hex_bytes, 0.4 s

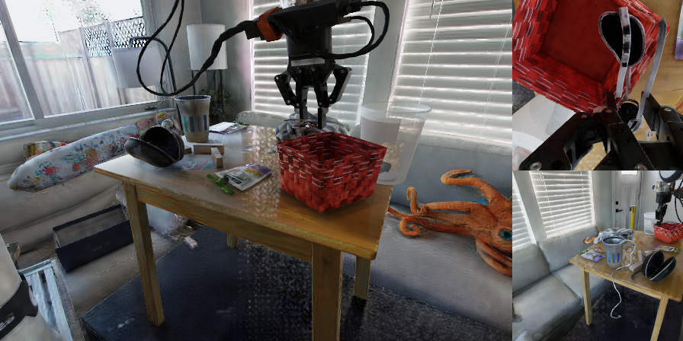R 102 112 490, 10 99 -5, -82 11 56, 31. Camera 226, -1 39 92, 100 2 0

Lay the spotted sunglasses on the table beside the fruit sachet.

76D8FA82876073D4B4FFB
